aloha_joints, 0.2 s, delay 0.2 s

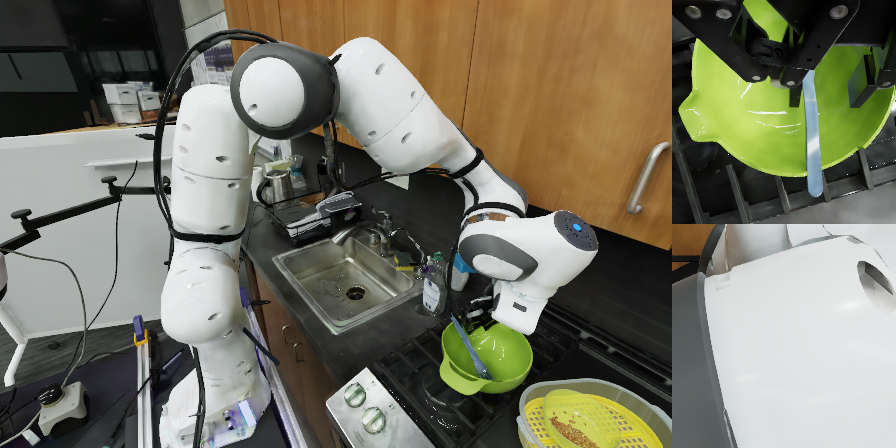R joints -14 16 -14 -124 33 128 52, 503 -178 365, 8 39 -92, -98 22 0, 41. Camera -5 -503 912, 41 79 -46, 88 -48 -4
[-0.239, 0.276, -0.249, -2.159, 0.580, 2.227, 0.901, 0.46]

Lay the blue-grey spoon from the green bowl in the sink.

[-0.224, 0.354, -0.209, -2.180, 0.641, 2.328, 0.868, 0.45]
